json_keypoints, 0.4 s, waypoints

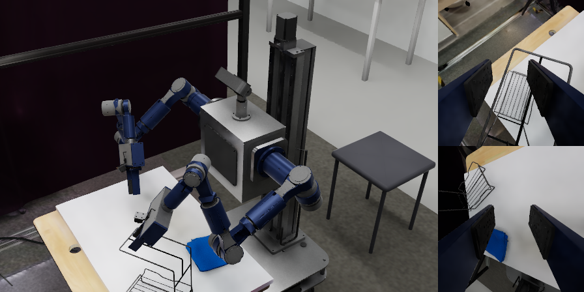R 455 -94 214, 23 51 -83, 0 -85 -52, 40. L 593 237 313, 45 -36 -82, -63 -78 0, 40. Base. Head 0 48. Camera 984 1293 1402, -45 -69 -56, -84 54 0
{"right": {"points": [427.3, -155.1, 313.5, 455.0, -68.6, 229.5, 454.9, -119.8, 198.2]}, "left": {"points": [539.4, 280.3, 411.4, 574.4, 213.5, 313.4, 611.8, 259.7, 313.3]}, "base": [0.0, 0.0, 0.000], "head": [0.000, 0.837]}

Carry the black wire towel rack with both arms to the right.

{"right": {"points": [455.3, -16.7, 363.8, 504.8, 62.0, 282.2, 478.6, 20.2, 248.1]}, "left": {"points": [539.5, 280.5, 411.5, 574.6, 213.7, 313.5, 612.0, 260.0, 313.4]}, "base": [-0.1, -0.1, 0.000], "head": [0.000, 0.835]}
